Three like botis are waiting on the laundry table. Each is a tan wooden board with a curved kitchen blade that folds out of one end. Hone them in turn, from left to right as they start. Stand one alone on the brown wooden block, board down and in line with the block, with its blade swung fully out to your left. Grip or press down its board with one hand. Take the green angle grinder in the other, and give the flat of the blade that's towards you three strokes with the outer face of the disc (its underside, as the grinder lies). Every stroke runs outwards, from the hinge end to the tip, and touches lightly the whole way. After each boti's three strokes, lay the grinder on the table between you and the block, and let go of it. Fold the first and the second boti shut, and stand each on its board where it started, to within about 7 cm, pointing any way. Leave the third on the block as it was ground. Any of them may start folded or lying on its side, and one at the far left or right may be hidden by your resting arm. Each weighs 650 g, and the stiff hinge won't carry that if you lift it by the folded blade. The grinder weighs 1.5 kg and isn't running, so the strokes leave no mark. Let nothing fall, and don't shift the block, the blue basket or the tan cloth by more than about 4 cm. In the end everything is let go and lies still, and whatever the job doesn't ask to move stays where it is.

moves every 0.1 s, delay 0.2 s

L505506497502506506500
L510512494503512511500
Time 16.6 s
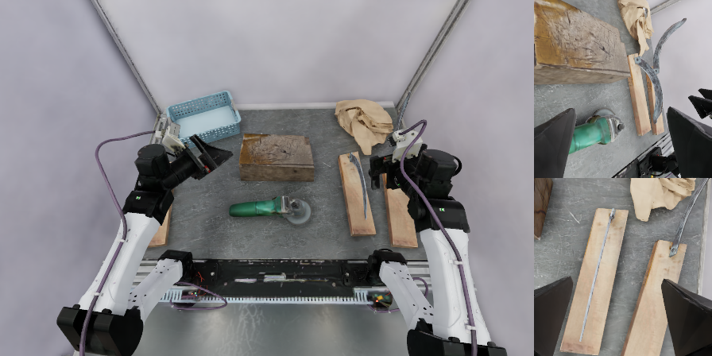C560 R580651347494547588597481516087 L461644353557527578560422482086

L515517492505518516500
L519519489506523519500
L519519488507525520500
L518515487509526520500
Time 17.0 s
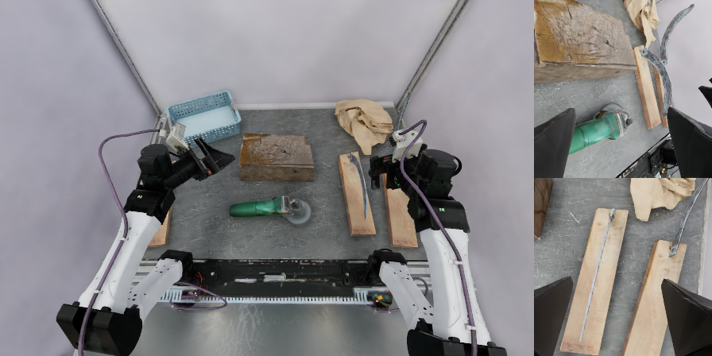C560 R580651347494547588597481516087 L465650351563533570567431473086

L517511487511527519500
L517507487512528519500
L517509488512528518500
L516512487511528518500
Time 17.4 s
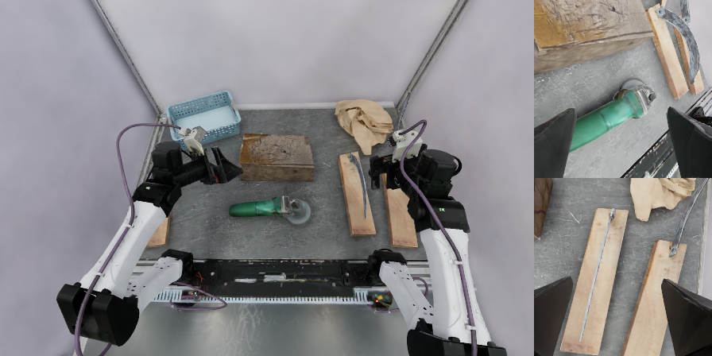C560 R580651347494547588597481516087 L468656349569542559570444457086

L515513487511527517500
L515512487510527517500
L515511488510527516500
L514511489510527515500
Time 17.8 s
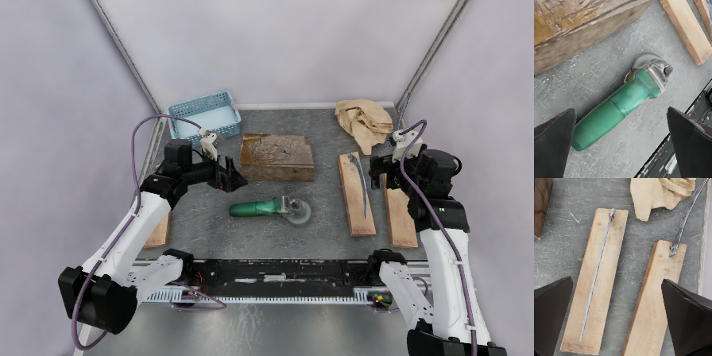C560 R580651347494547588597481516087 L472663345573551545567459437086

L513512489509527515500
L512512489509527514500
L512512489509527514500
L511512490509527514500
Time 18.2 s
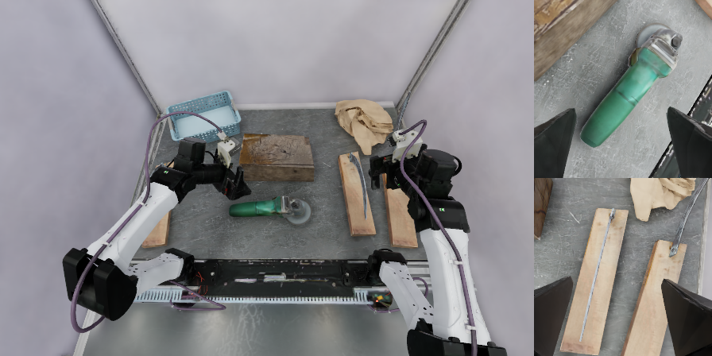C560 R580651347494547588597481516087 L476668343574560531555473421086

L510513490508526514500
L509513492508526515500
L507514492508525515500
L506514492508525515500
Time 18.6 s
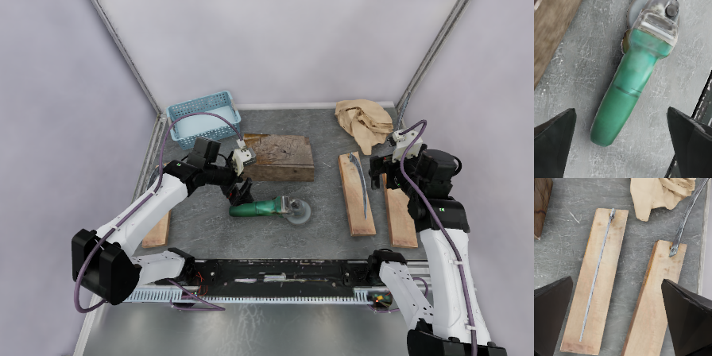C560 R580651347494547588597481516087 L479674340571568517536485408086

L503509494506519510500
L503508495506518509500
L502506496505516509500
L505505496505517509500
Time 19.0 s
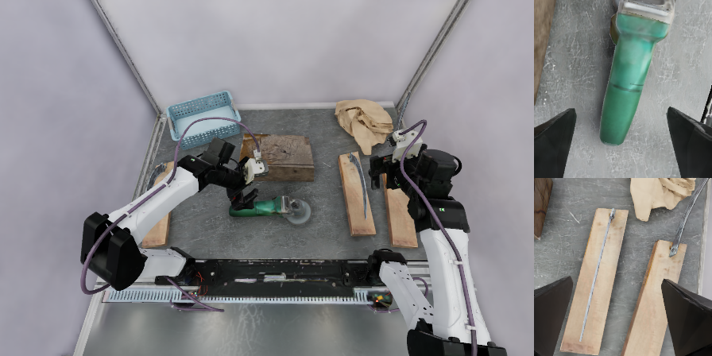C560 R580651347494547588597481516087 L480679338565576507519493402086

L504502496504513506500
L503502496503511505500
L504501496502509504500
L506502496501510504500
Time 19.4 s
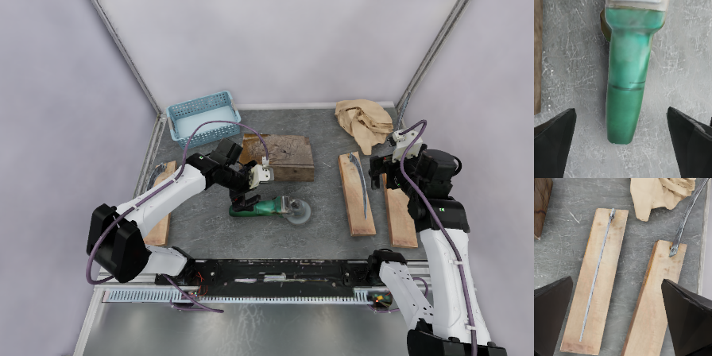C560 R580651347494547588597481516087 L481682337560580503506499400086

L508503496500510504500
L506501497500509504500
L504499497501506502500
L502496497501504501500
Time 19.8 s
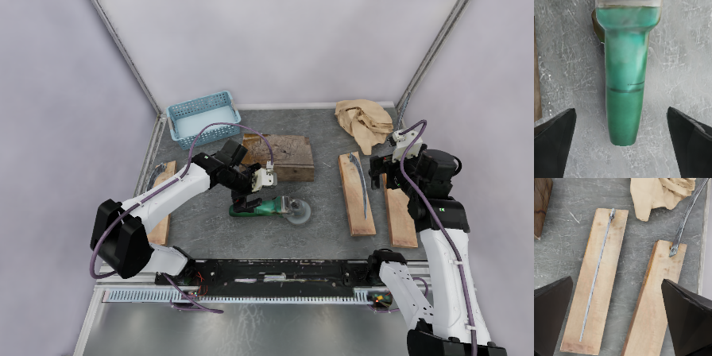C560 R580651347494547588597481516087 L483684336557582499500499400086

L502495497500503500500
L502495497
L502495497
L502495497
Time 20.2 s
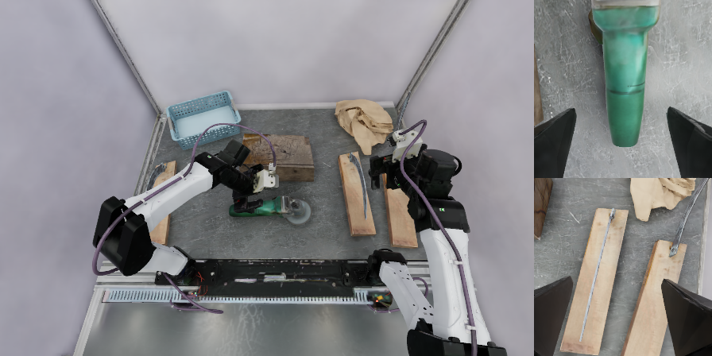C560 R580651347494547588597481516087 L483684336556583498498500400086

L502496498
L502498498
L501499499
hold
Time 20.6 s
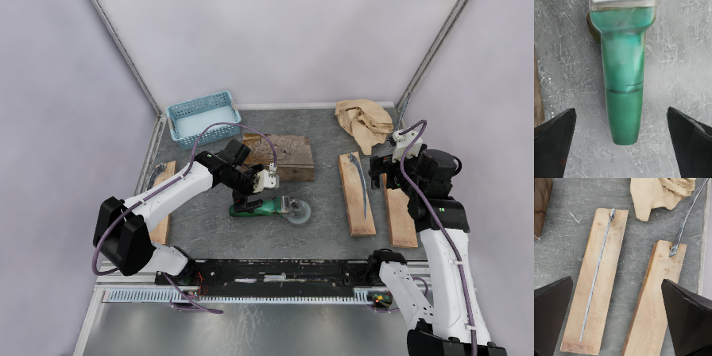C560 R580651347494547588597481516087 L483683336556583498496500400086

hold
hold
hold
L504510500492501497500
L507521501484502495500
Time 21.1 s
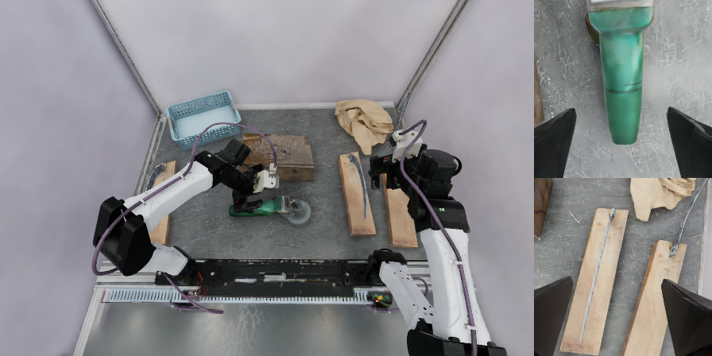C560 R580651347494547588597481516087 L483683335556583497496500400086

L509530501477503493500
L507535501473503493500
L509530496472503492500
L513524493473503491500
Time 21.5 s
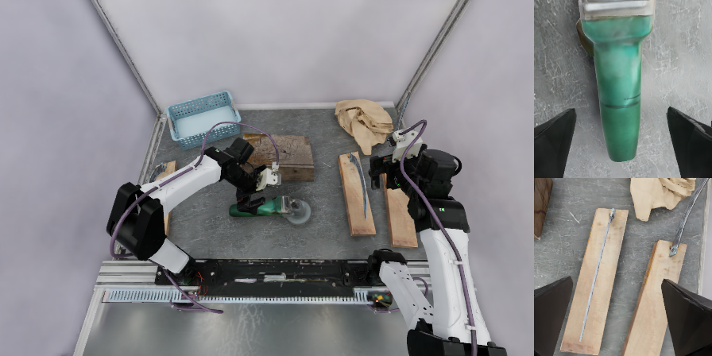C560 R580651347494547588597481516087 L486693337558578478493478403086

L510512491480502493500
L510508488483501495500
L510504488485501497500
L511505489486501497500
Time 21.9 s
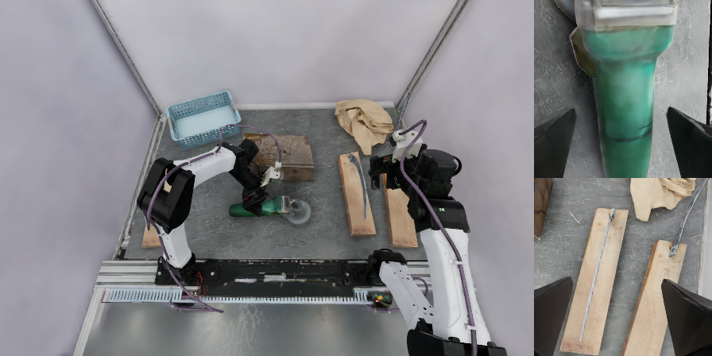C560 R580651347494547588597481516087 L490699336560571463489461409086

L507506489488500499500
L505506487489501500500
L505504488491501500500
L507504490491501500500
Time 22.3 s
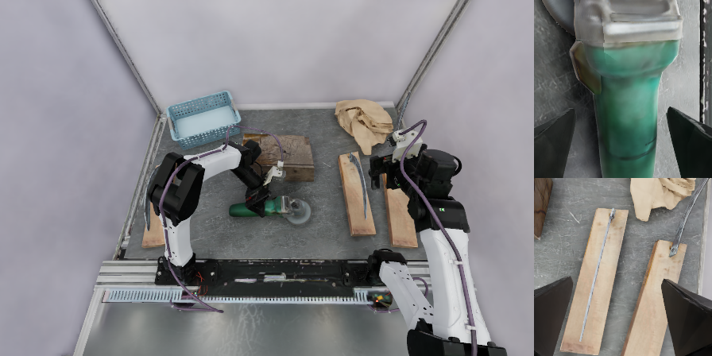C560 R580651347494547588597481516087 L492701335561566457488453412086

L506506490491501501500
L505506490491501501500
L505506490491501501500
L503504490492500501500
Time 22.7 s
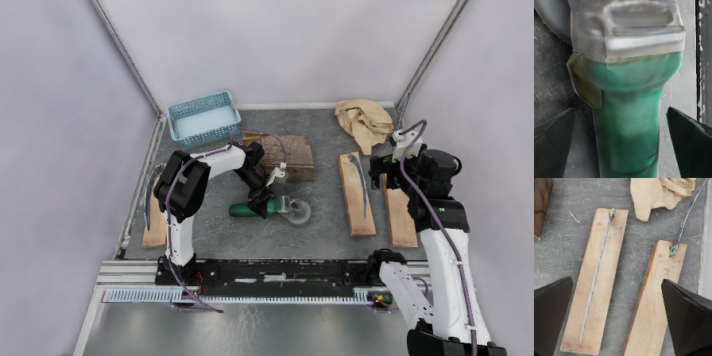C560 R580651347494547588597481516087 L495703335560564453487450415086

L501502491493500501500
L500500492495500501500
L499500492495500501500
L499500492495500501500
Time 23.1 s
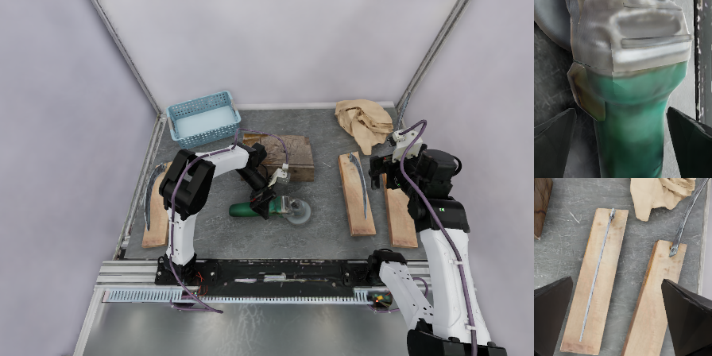C560 R580651347494547588597481516087 L496704334560563451486447416086

L499500492495500501500
L499501493496500501500
L499501495497500501500
L499501496
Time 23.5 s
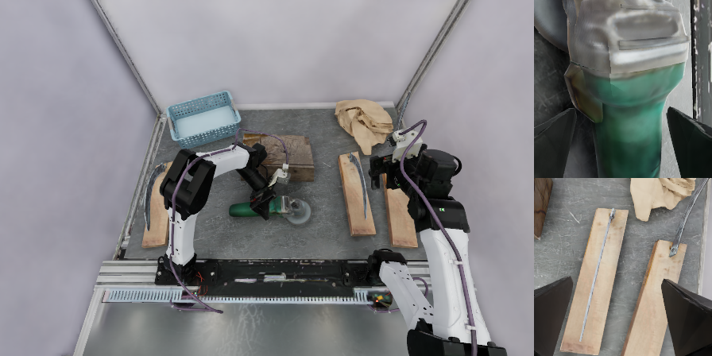C560 R580651347494547588597481516087 L496704333560562449487445417086

L499501498
L499502499
L499502499
L499502499
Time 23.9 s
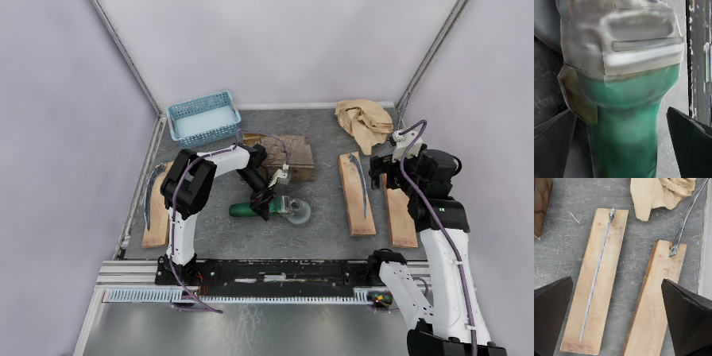C560 R580651347494547588597481516087 L496704332560561448486444418086

L499502500
L499502500
L499501500
L499501500
L499502500
L499502500
L499502500500500501460
L499501500500500501460
L499501500500500500460
L499501501501500500460
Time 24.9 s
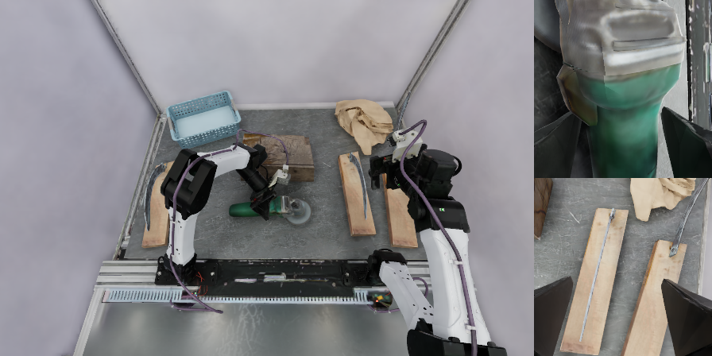C560 R580651347494547588597481516087 L496704332560561448487443419073

L499501501501500500460
L499501500501500500460
L499491500
L499481501
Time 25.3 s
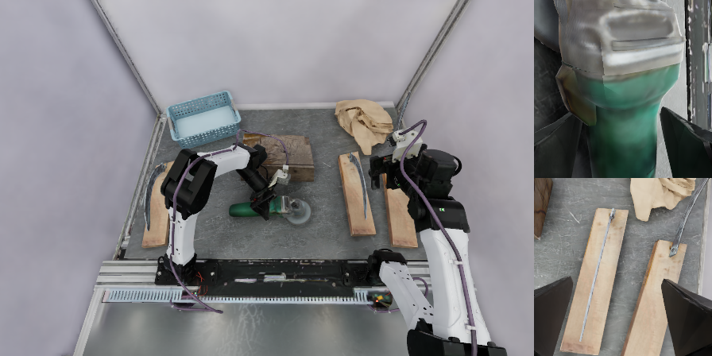C560 R580651347494547588597481516087 L496704332560561448487443419074

L499468501
L499455500
L499456500
L500456500
L502457499498497495490
L504457499498497494490
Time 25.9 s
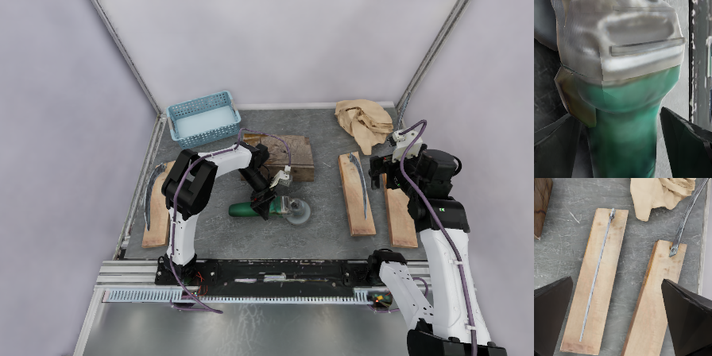C560 R580651347494547588597481516087 L495704332555565448487445418074

L505456499498497493490
L505456499498497493490
L506457499498497493490
L508459497497496491490
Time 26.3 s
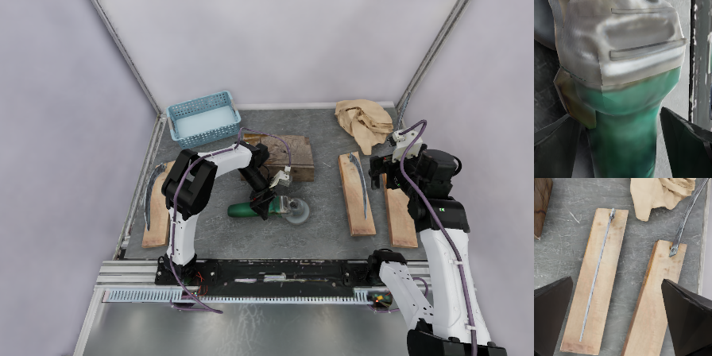C560 R580651347494547588597481516087 L494703333552567448488445417074

L509462496497497490490
L509468494497497491490
L510476493496498492490
L511486494495498492490
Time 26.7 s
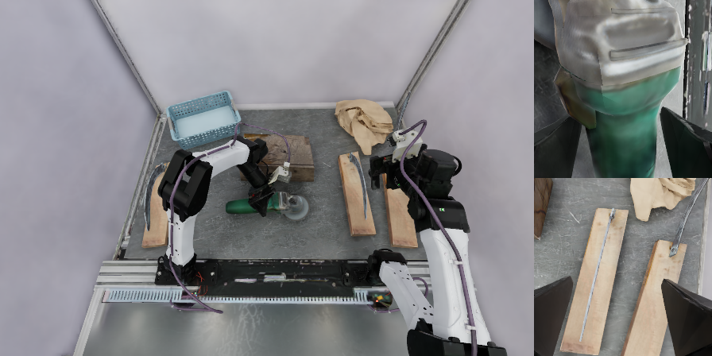C560 R580651347494547588597481516087 L493697334554568450489447416074

L512493495495498492490
L512497497496499493490
L510498498497499494490
L509499499498499494490
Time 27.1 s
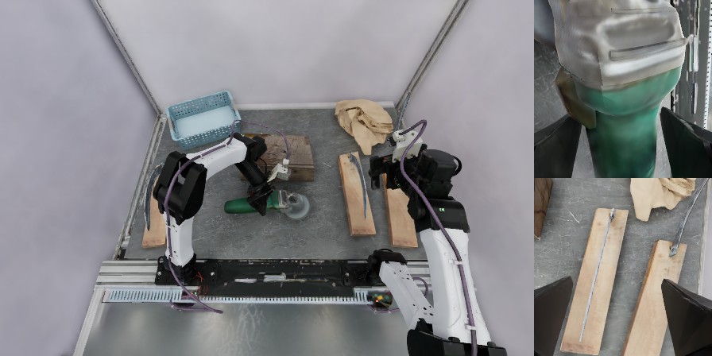C560 R580651347494547588597481516087 L493693333556566449489445417074

L508500499498499495490
L508500499498500495490
L508499499498500495490
L507499498497500495490
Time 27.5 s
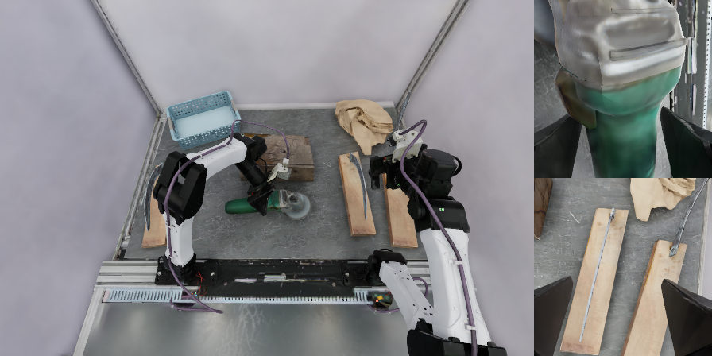C560 R580651347494547588597481516087 L494693333556565450489446417074

L506499498497499496490
L506499497497499496490
L506499497497500496490
L505498496496499496490
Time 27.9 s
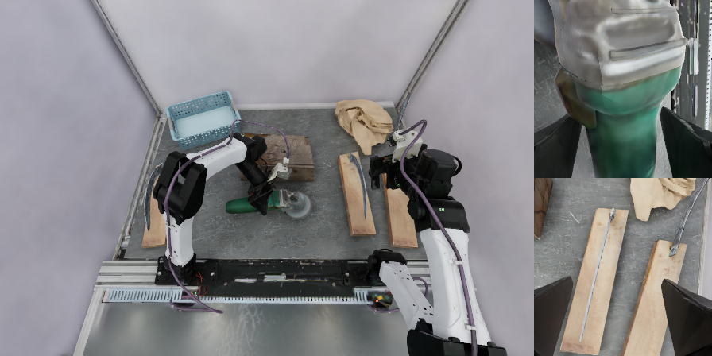C560 R580651347494547588597481516087 L494693333557566450488446416074

L505498496496499496490
L505498496496499496490
L505498495496500496490
L505498496496499496490
L505497496496499496490
L505496496497499496490
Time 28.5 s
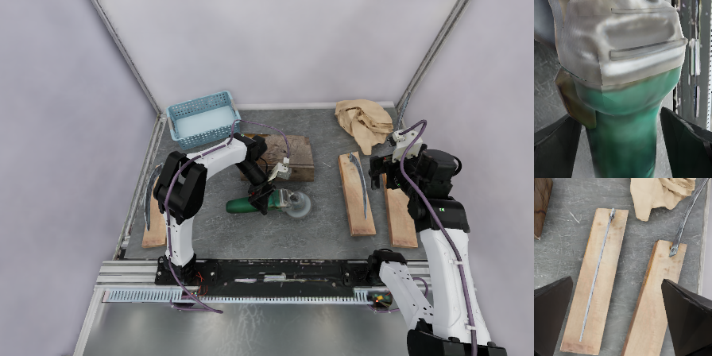C560 R580651347494547588597481516087 L494694333557565450489446417074

L505495496497500496490
L505495496497500496490
L505494497497499496490
L505494497497499496490
L506492495505499496490
L506490494512499496490
L507488496517499496490
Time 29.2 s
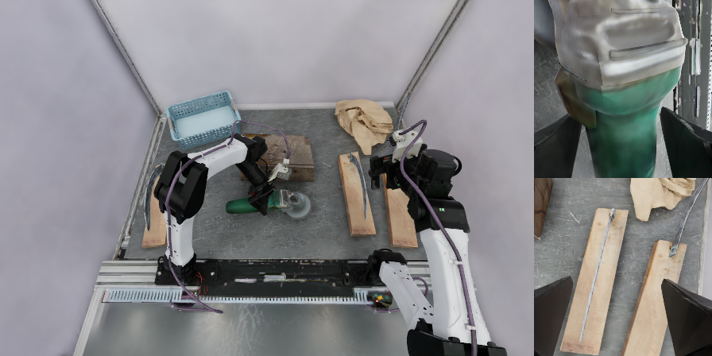C560 R580651347494547588597481516087 L494696333557565450489446417074

L509480501521499495490
L511476511525499495490
L510480518527498495490
L508486521527497497490
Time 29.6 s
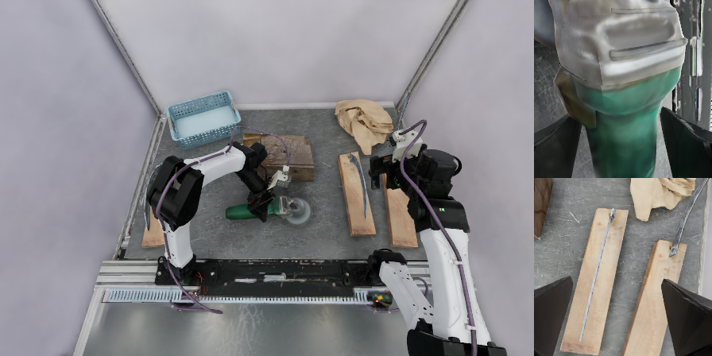C560 R580651347494547588597481516087 L494694328558567454487452413074

L508490522527497498490
L509490524528497497490
L512487527530497496490
L514484530532496495490
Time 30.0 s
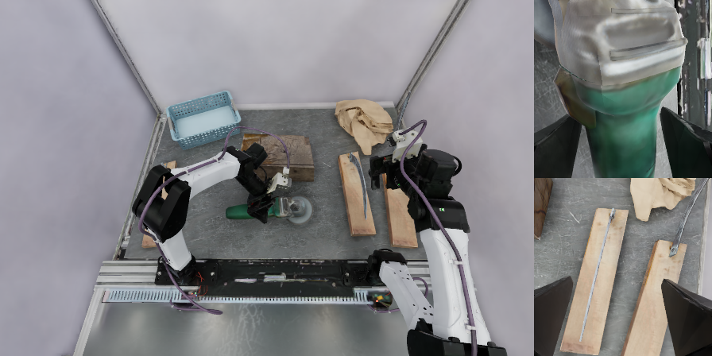C560 R580651347494547588597481516087 L494694326558572462487462408074

L516481534534495494490
L518480537535495493490
L519479539535495492490
L520478542536494492490
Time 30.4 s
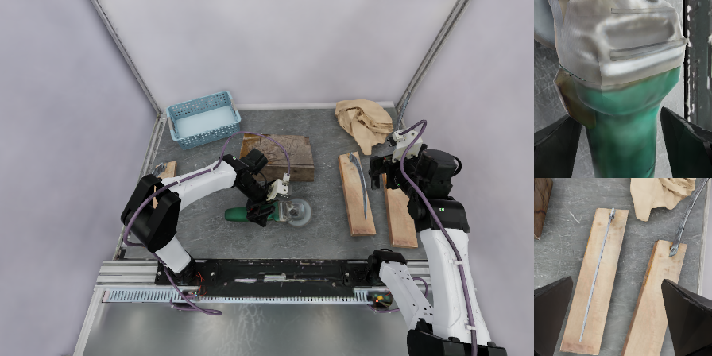C560 R580651347494547588597481516087 L493694324557577471487474404074

L521476545538493491490
L522473547539493490490
L524470549540492489490
L526467551541492488490
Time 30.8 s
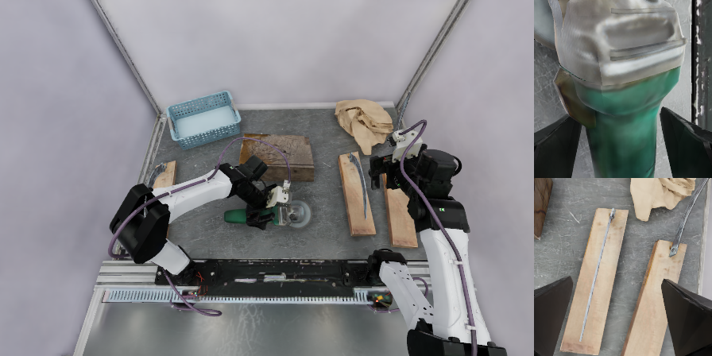C560 R580651347494547588597481516087 L492695322556581481486486402074

L527464554542491486490
L529461555543490485490
L529460557540490485490
L530459559537490485490
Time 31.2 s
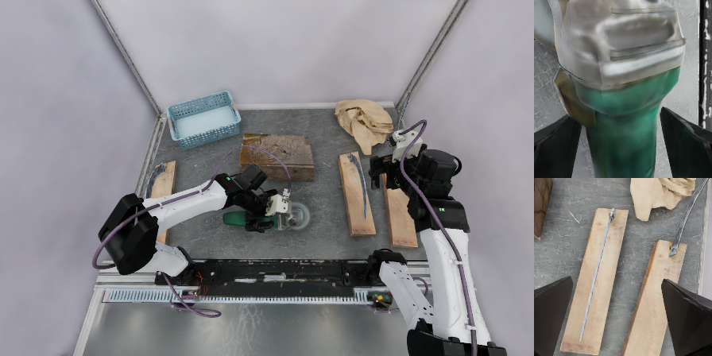C560 R580651347494547588597481516087 L492696321556582489486496401074

L531458561534491484490
L531457562533491484490
L531457560532491484490
L530458559531492484490
